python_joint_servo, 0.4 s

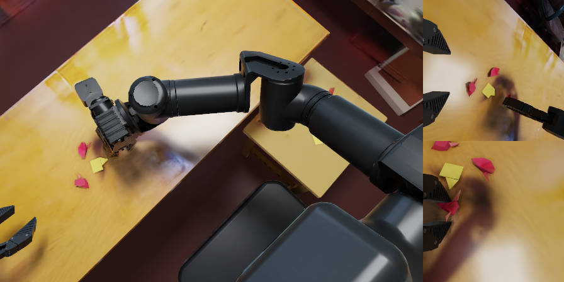R joints -62 -9 67 -65 -138 26 -74, 500 76 30, 11 19 -98, -17 -96 -21, 28. L joints -30 56 -15 -79 13 18 -81, 505 344 113, 24 -66 -71, -94 -34 0, 56. Camera 198 21 904, 16 -16 -97, -69 -72 0
right.servo_j([-1.079, -0.152, 1.164, -1.142, -2.404, 0.459, -1.299])
right.gripper.move(0.028)
left.servo_j([-0.516, 0.979, -0.260, -1.372, 0.227, 0.321, -1.418])
left.gripper.move(0.056)

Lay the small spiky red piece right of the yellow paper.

right.servo_j([-1.109, -0.156, 1.240, -1.122, -2.434, 0.434, -1.253])
right.gripper.move(0.013)
left.gripper.move(0.057)
